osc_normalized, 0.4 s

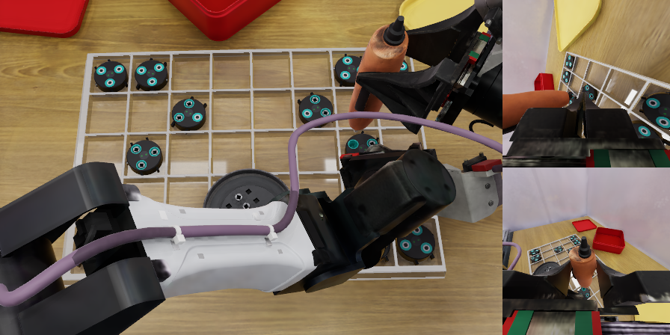R 353 -117 206, 52 85 2, 85 -52 3, 50. L 326 -140 55, 77 -45 -46, -62 -33 -71, 0. Camera -1 -3 698, 43 3 -90, 3 -100 -2

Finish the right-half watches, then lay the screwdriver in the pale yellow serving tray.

[0.011, 0.004, -0.062, -0.008, 0.050, 0.000, 0.16, -0.003, 0.000, -0.005, 0.001, 0.002, 0.008, 1.00]
